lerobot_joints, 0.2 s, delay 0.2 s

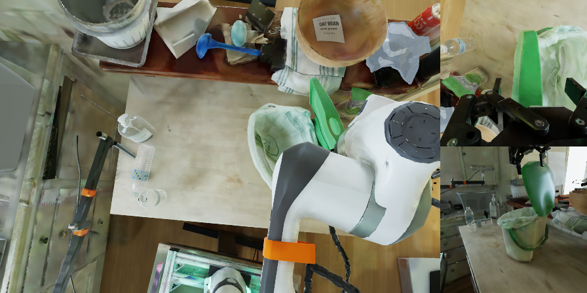R joints 7 -11 -16 -102 -13 98 -39, 513 -142 397, 8 -20 -98, -50 84 -21, 88. Camera 384 120 995, 14 3 -99, 23 -97 0
{"j1.pos": 7.5, "j2.pos": -11.0, "j3.pos": -16.1, "j4.pos": -102.2, "j5.pos": -13.5, "j6.pos": 98.5, "j7.pos": -38.5, "grip.pos": 100}

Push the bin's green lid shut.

{"j1.pos": 7.7, "j2.pos": -26.8, "j3.pos": -6.0, "j4.pos": -127.4, "j5.pos": -29.1, "j6.pos": 112.6, "j7.pos": -20.3, "grip.pos": 100}
